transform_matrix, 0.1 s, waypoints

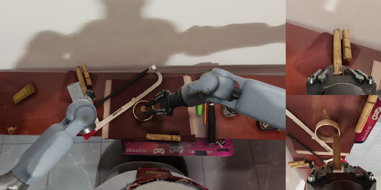R 334 18 152, -8 70 -71, -99 -12 -1, 22. L 441 287 18, 54 22 -82, 38 -92 0, 23. Camera 109 20 993, 32 1 -95, 4 -100 0
right matrix: 0.093 -0.993 -0.078 0.334 -0.702 -0.121 0.702 0.018 -0.706 -0.011 -0.708 0.152; gripper: 0.022
left matrix: 0.754 0.380 0.535 0.441 0.311 -0.925 0.219 0.287 0.578 0.002 -0.816 0.018; gripper: 0.023

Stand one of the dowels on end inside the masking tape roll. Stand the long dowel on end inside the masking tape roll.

right matrix: 0.093 -0.993 -0.073 0.337 -0.699 -0.118 0.706 0.018 -0.709 -0.015 -0.705 0.153; gripper: 0.000
left matrix: 0.758 0.382 0.529 0.441 0.313 -0.924 0.218 0.287 0.572 0.001 -0.820 0.018; gripper: 0.000
